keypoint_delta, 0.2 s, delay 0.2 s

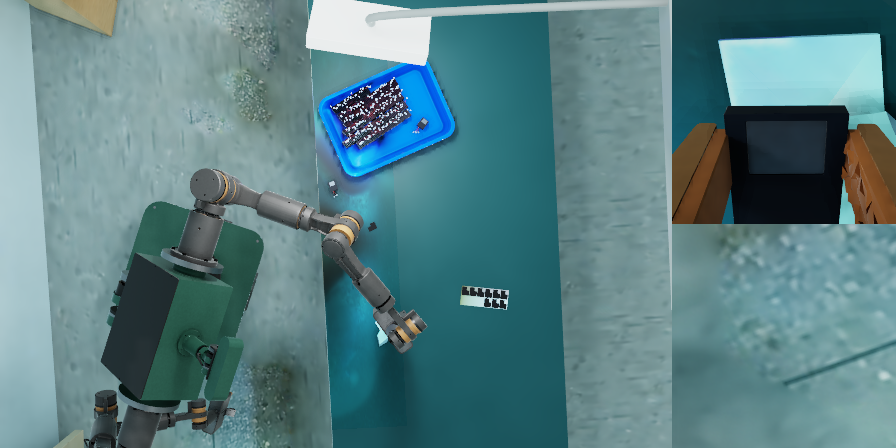R -463 2393 -765, 15 99 -5, -31 0 -95, 72. L 136 1924 -353, 0 100 0, 58 0 -81, 24. Base. Camera 1976, -2 100 -3, 100 2 0

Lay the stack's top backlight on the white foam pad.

R500500500500500500500500500 L501510506496500503501500496 B500500500
